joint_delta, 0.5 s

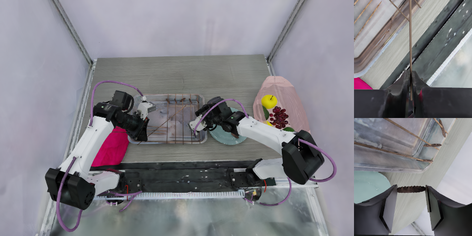R joints 35 77 44 -13 -1 -87, 315 -118 112, 55 41 -73, 62 39 68, 45. L joints -18 69 63 -68 32 21, 170 166 173, 5 -59 -81, -70 -60 39, 2. Camera -154 37 941, 47 -1 -88, -5 -100 -1

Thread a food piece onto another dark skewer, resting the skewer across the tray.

R507514516552454437498 L500500500499500501498
